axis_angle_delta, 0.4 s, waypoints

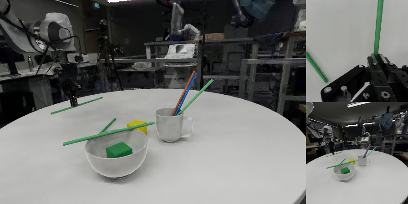R 591 181 86, 3 -2 -100, 19 98 -1, 7. Camera 57 -455 300, 86 43 -28, 44 -90 -4

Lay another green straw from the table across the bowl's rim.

position: -7.9 -13.7 3.3; rotation: -0.01 0.10 -0.99 6.4; gripper: 0.8
